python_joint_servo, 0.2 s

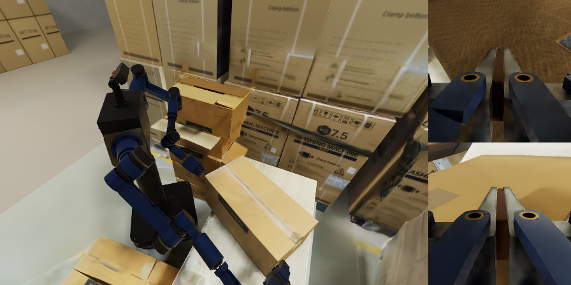R joints 121 -59 -33 19 92 9, 555 -750 199, 58 42 -70, -73 -11 -68, 0. L joints -4 120 -56 138 -66 -37, 337 -204 197, 63 -33 -70, 78 25 58, 0. Camera 195 -957 1150, 18 73 -66, 97 -24 0
right.servo_j([2.120, -1.033, -0.576, 0.333, 1.598, 0.150])
right.gripper.move(0.000)
left.servo_j([-0.065, 2.090, -0.984, 2.404, -1.159, -0.642])
left.gripper.move(0.000)

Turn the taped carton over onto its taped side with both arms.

right.servo_j([2.120, -1.033, -0.576, 0.333, 1.598, 0.148])
left.servo_j([-0.057, 2.103, -0.964, 2.410, -1.153, -0.636])
